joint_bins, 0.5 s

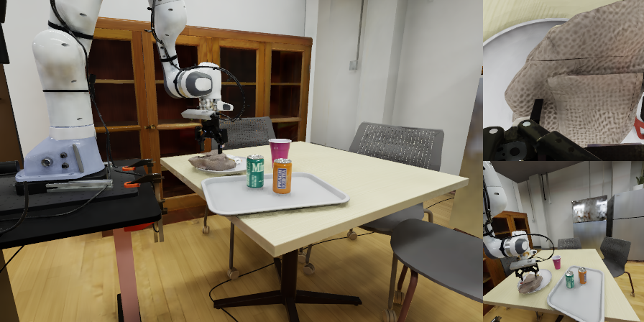R joints 0 21 11 -141 -13 161 -14, 460 108 70, -1 0 -100, -57 82 1, 87. Camera 118 -954 317, 40 88 -25, 91 -41 0

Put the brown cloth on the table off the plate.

134 139 121 132 124 136 131 254
